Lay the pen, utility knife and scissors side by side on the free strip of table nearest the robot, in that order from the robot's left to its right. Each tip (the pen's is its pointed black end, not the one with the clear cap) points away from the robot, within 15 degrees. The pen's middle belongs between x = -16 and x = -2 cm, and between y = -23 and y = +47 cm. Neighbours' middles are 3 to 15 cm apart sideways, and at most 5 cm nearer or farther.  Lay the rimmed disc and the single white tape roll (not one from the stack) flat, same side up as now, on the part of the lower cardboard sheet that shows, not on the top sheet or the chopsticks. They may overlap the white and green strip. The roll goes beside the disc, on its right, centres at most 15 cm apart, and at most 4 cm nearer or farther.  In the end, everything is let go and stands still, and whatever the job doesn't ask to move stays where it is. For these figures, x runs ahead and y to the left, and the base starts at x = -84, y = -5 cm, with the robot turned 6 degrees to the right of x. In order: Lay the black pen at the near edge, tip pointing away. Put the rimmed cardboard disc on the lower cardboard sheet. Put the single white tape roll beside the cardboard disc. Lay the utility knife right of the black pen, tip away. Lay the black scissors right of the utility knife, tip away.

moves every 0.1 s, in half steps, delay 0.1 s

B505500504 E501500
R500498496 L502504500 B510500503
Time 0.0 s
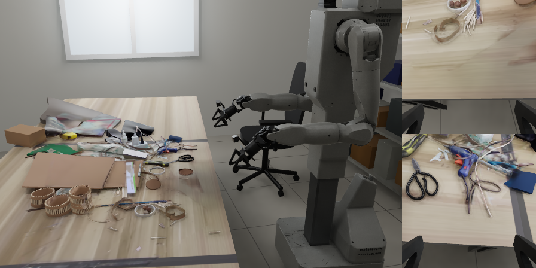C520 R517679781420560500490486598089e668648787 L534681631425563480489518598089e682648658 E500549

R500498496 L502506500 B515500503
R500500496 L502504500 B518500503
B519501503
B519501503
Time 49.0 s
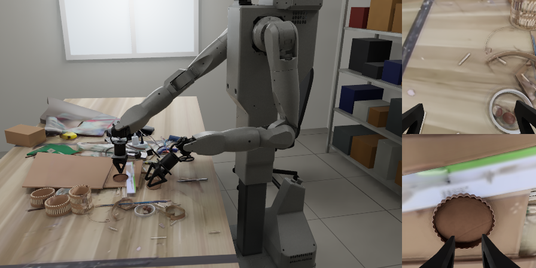C520 R397708675497600499503499400026e478608737 L444681589429563470475518595089e586644638 E500549

R692454714503444497500e541512883 L498504501
R719460731503438497500e552488886
R733484741503434495500e559474869
R747510750504430493500e565462852 L500504500
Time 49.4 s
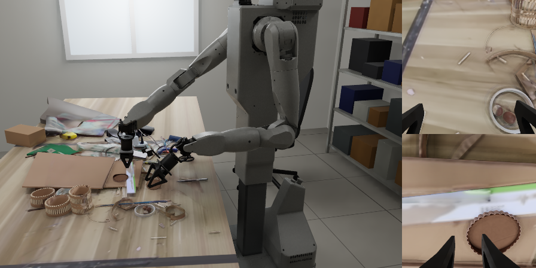C520 R404706686496600498515499401026e478611760 L444681589429563470475518595089e586645638 E500549

R730542728504434493500e559464795 L500504500
R710568700504436491500e552464737 L500506500e500500500
R685568668504446491500e542460687
R649564632503458490500e529462636
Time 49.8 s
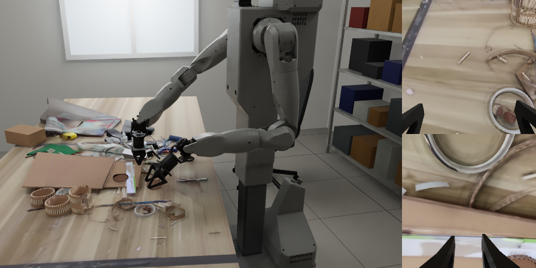C520 R420711703496600499534501406026e481610782 L444682589429563470475518595089e586646638 E500549

R607546596502474492500e520470590
R554520555503490495500e511482544 L500496500
R500496515
R485486486
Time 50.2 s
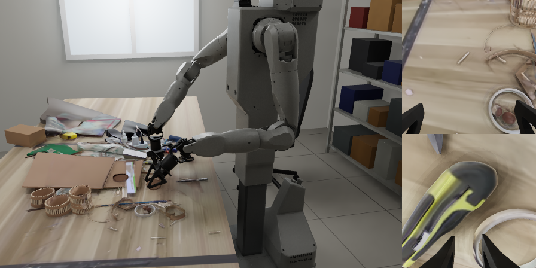C520 R435719718501600502544501410026e485607795 L443682589428563470476518595089e586646638 E500549

R495492488
R501498496
hold
hold
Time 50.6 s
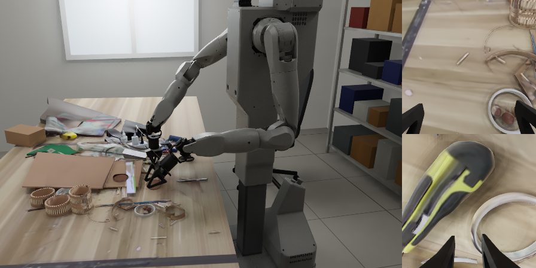C520 R433718716500600501544501410026e484607794 L443682589428563470475518595089e586646638 E500549

R502510492
R500520485498500500500
R500524485
R501526494e492500482
R504520501e492494490
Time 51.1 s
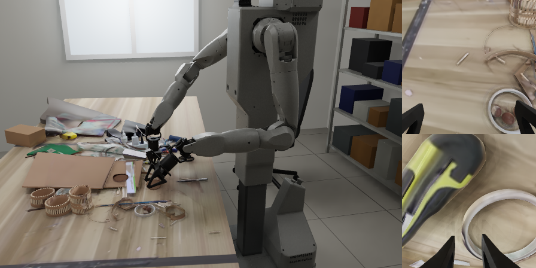C520 R434722713500600499545499411026e484608792 L443682589428563470475518595089e586646638 E500549

R498508501
R500500500500500500500 B500500500
R500500500
hold
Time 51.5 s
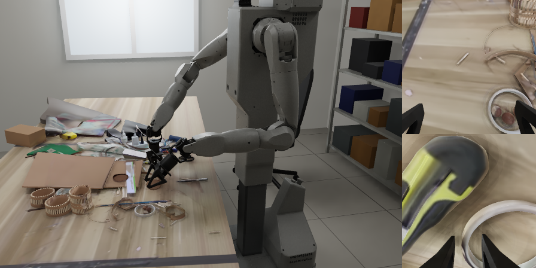C520 R434723714500600500545500411026e483608791 L443682589428563470475518595089e586646638 E500549

hold
hold
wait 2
R495500503500504502492
R493502504498506501492
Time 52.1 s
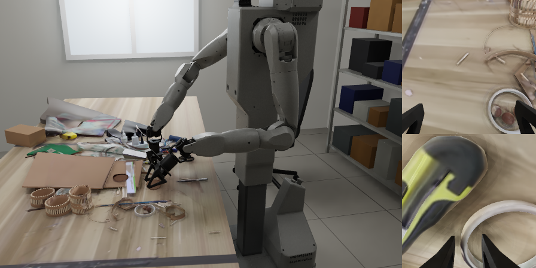C520 R434723714500600500545500411023e483608791 L443682589428563470475518595089e586646638 E500549

R495502503498506500478
R497500503500504500482
R503500503500502500494
R504500501500500500495
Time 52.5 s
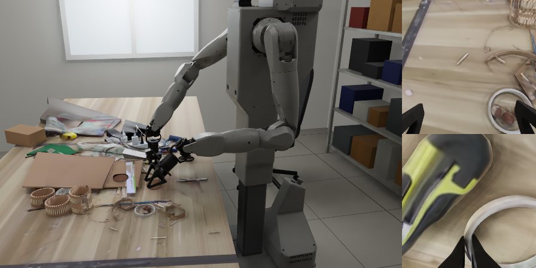C520 R433723714500600500543500410006e483608791 L443682589428563470475518595089e586646638 E500549

R504502501500500500495
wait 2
R502496500
R502492500
R501494502
R502496499
hold
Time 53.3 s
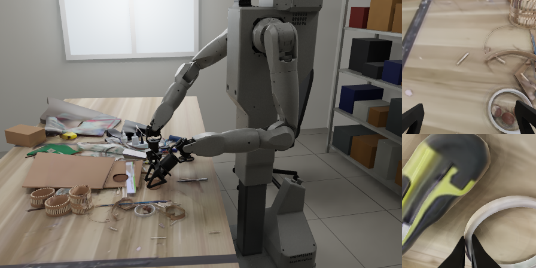C520 R433723714500600500544500410006e483608791 L443682589428563470475518595089e586646638 E500549

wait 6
R498482500
R500468500
R492438500500522500495
R484414500500542500495
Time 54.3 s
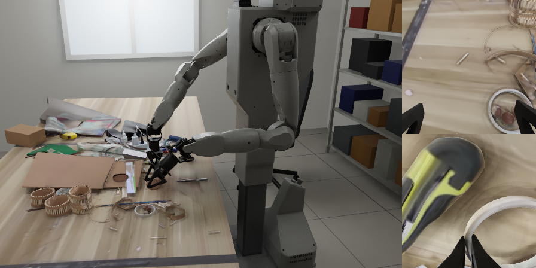C520 R434717714501600501538501407006e483606793 L443682589428563470475518595089e586646638 E500549

R455414490498556501495e490476516
R437430490500564500495e483484494
R408456487501566502495
R395476473497566503495
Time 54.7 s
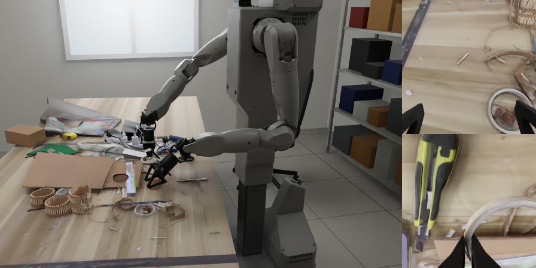C520 R422703714500600500493500400006e482605793 L443682589428563470475518595089e586646638 E500549

R400498470500562500495
R409510470500560498495
R426526473500554500495
R444534475500546500495
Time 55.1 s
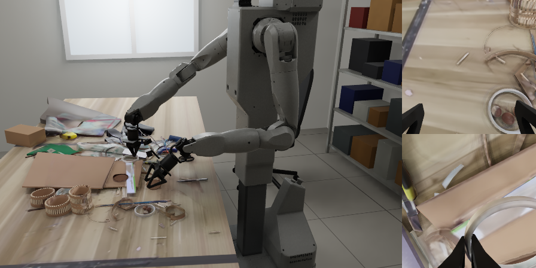C520 R403704710500600500450500413006e478607779 L443682589428563470475518595089e586646638 E500549

R473544485500528500495
R492548490500516500495
R502536492500506500495
R502526499
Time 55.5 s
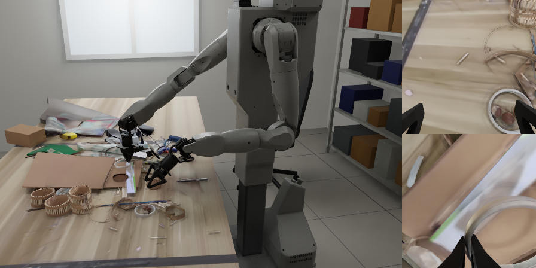C520 R399712708500600500438500421006e478610769 L443682589428563470475518595089e586646638 E500549

R501512496500500500515
R499504498500500500515
R498502500500500502512
hold
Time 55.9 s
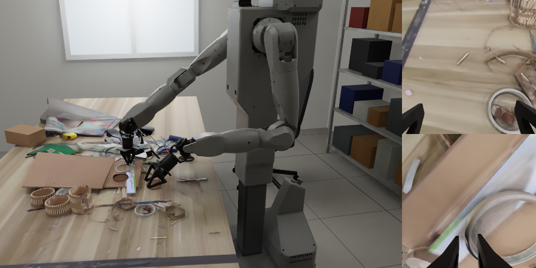C520 R399714709500600500437500422019e478611767 L443682589428563470475518595089e586646638 E500549

hold
hold
hold
R500484500500498500537
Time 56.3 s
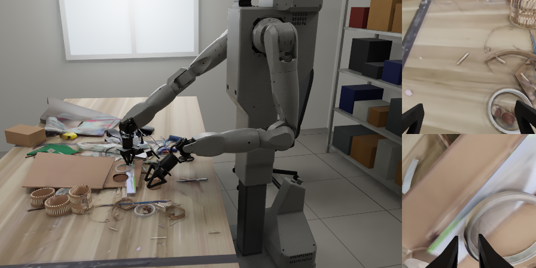C520 R399714709500600500437500422020e478611768 L443682589428563470475518595089e586646638 E500549

R502470499500498500537
R520446509500492500522
R517456515500494500500
R525448531500492500500
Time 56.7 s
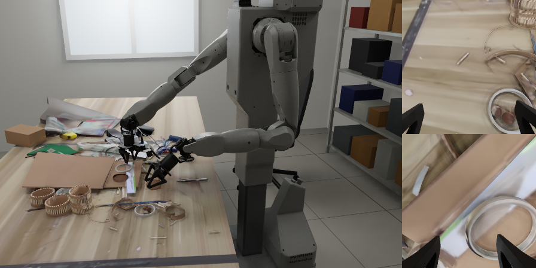C520 R402706707499600499442498419055e479609775 L443682589428563470475518595089e586646638 E500549

R560464548502486500500
R557480533500486500500
R575498552501486498500
R598502560502480499500
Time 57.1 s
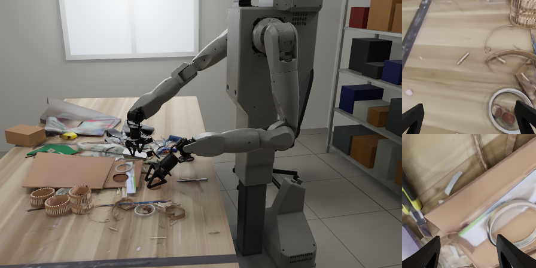C520 R412702715499600499449499414055e483607791 L444682589428563470475518595089e586646638 E500549

R621498560500474500500
R610516570502476501500
R600530567502478499500
R561546543501482498500
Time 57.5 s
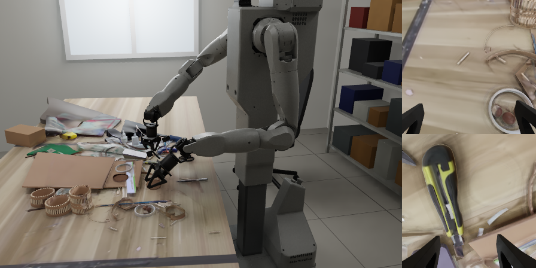C520 R434705726499600500464500407055e490606805 L444682589429563470475518595089e586646638 E500549

R527558517500486500500e521520499
R507544496500492500500e511524482
R504530493
R501512494
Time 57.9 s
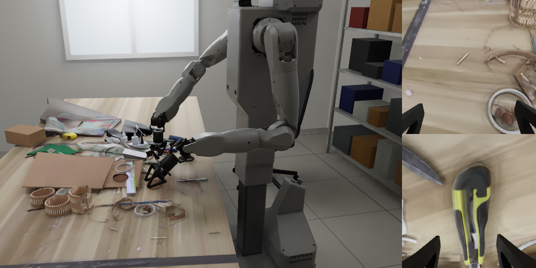C520 R438714728500600500471500404055e494607807 L443682589428563470475518595089e586646638 E500549

hold
hold
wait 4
R491504502
R482512506500498500500
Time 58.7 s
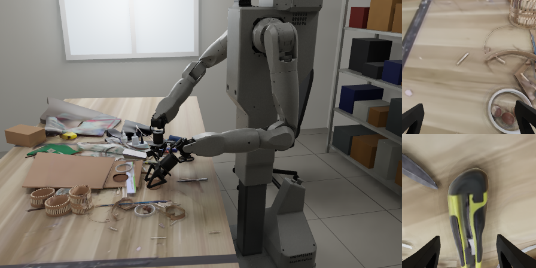C520 R438715728500600500471500404055e494609805 L443682589428563470475518595089e586646638 E500549

R479528503498496500500
R479538501
R488530497
R499520496
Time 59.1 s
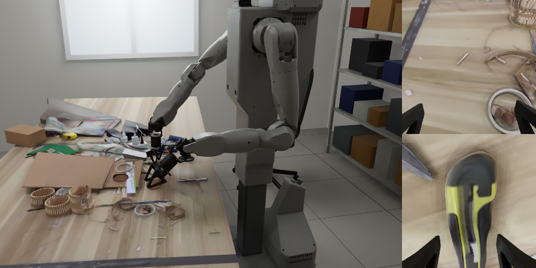C520 R434722729500600500472500404055e493610803 L443682589428563470475518595089e586646638 E500549

R501510494
R501506496
R502504499502498500460
R502504499502498500460
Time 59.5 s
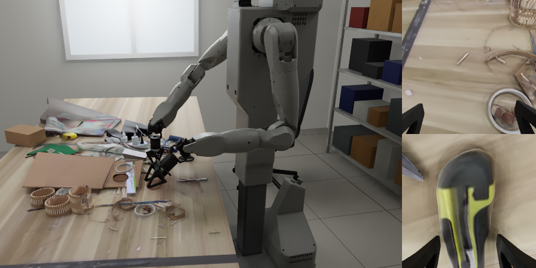C520 R434723729500600500472500404041e493611801 L443682589428563470475518595089e586646638 E500549

R502502499500500500460
R502500499500500500464
R502500499500500500464
R502500499500500500464
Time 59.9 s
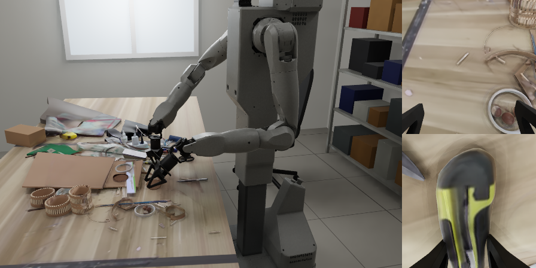C520 R434723729500600500473500404037e493611801 L443682589428563470475518595089e586646638 E500549

hold
R509500496
R516500494
R532498490
R549498488
R561494487
R563490487
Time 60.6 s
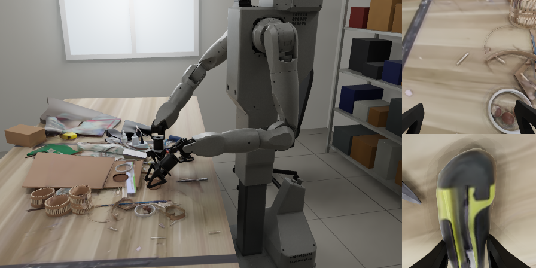C520 R441722724500600499473499404037e495611803 L443682589428563470475518595089e586646638 E500549

R547454494500496500490
R526416494500492500490
R541412476500482502490
R560426458499476504490
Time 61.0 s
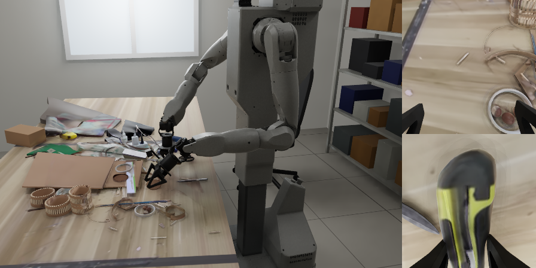C520 R452712723501600500479500402037e497610807 L443682589428563470475518595089e586646638 E500549

R591460443500472502490
R614486432498470500490
R611500436498470500490
R607504437498472500490
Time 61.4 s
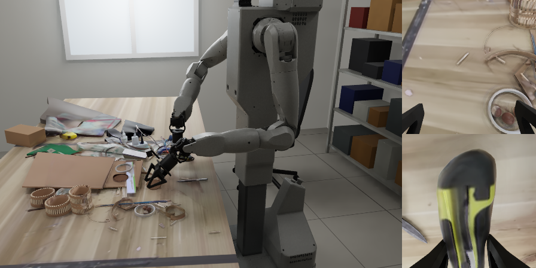C520 R472709711500600500500500400037e498611807 L443682589428563470475518595089e586646638 E500549

R576524451500478500490e521536468
R553542462500480500490e519536466
R528550480500488500490
R509552496500494500490
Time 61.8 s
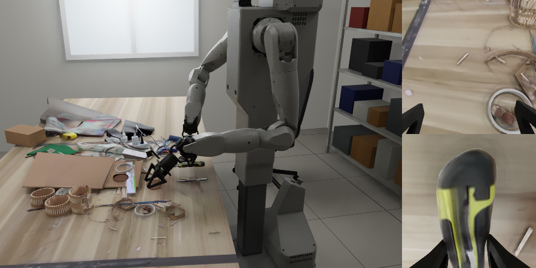C520 R485716702500600500515500401037e501617802 L443682589428563470475518595089e586646638 E500549

R496534501
R493520504
R494506500500500500515
R499500498500500500515
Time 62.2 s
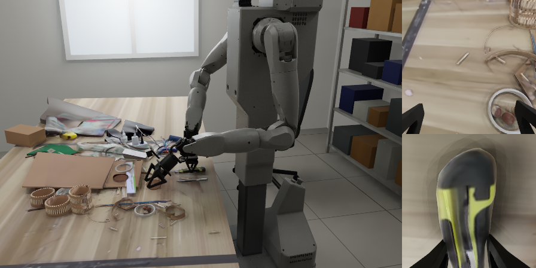C520 R484723704499600501515501401037e501619800 L443682589428563470475518595089e586646638 E500549

R499496496498500500513
R499496498
R498496501
R498496501
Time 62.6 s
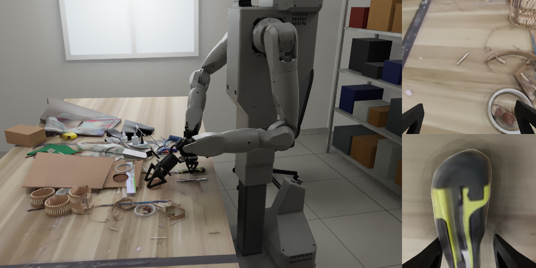C520 R484722703500600500515500401049e501619800 L443682589428563470475518595089e586646638 E500549

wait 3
R500484500
R500470498
R493442519500492500488
R487422542502486500488
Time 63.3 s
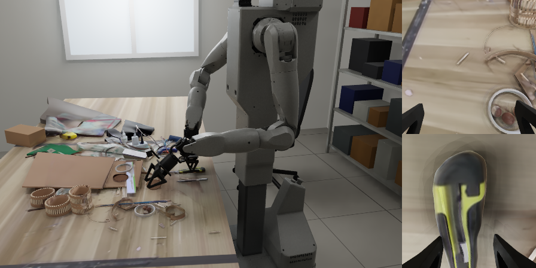C520 R486717703501600499518499402044e501616803 L443682589428563470475518595089e586646638 E500549

R466436584501482502494
R454464614501480502500
R455488633503478503500
R460496638503478503500
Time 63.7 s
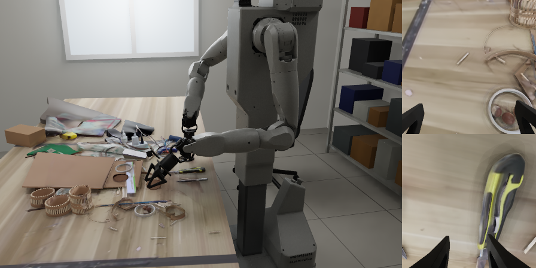C520 R480709721500600499533499406037e500605816 L443682589428563470475518595089e586646638 E500549

R463500627502480500500
R462502616504482501500
R468522583503486503500e521476532
R479540550501490502500e516502508
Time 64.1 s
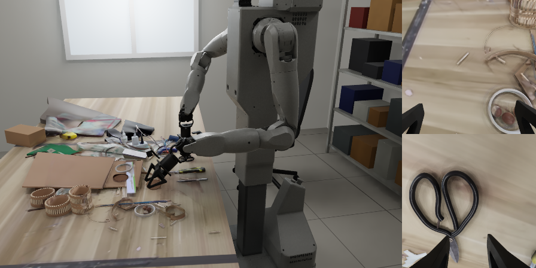C520 R474710743499600501546501411037e503595827 L443682589428563470475518595089e586646638 E500549

R501542521
R513532507
R505514497
R497502495
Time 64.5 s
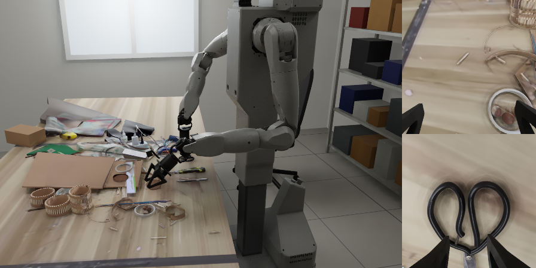C520 R474717745500600501548500412037e505596828 L443682589428563470475518595089e586646638 E500549

R496500499
R494498500
R496498499
hold
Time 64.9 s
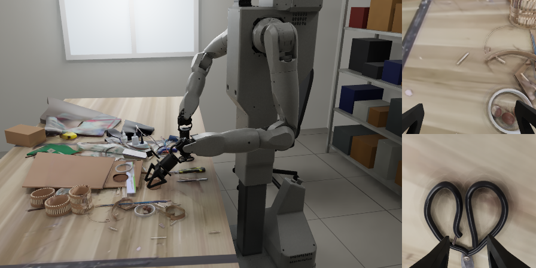C520 R474717745500600501548501412037e505597827 L443682589428563470475518595089e586646638 E500549

hold
R497514503500498500500
R494528507500496500500
R496530507
R501528502
R504518499
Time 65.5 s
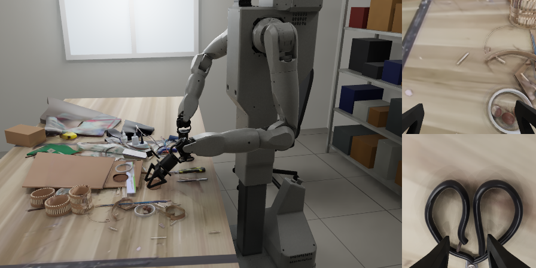C520 R472722746500600500549501413037e504598826 L443682589428563470475518595089e586646638 E500549

R506510500
R506504500500500500463
R504504501500500500463
R503502503500500500475
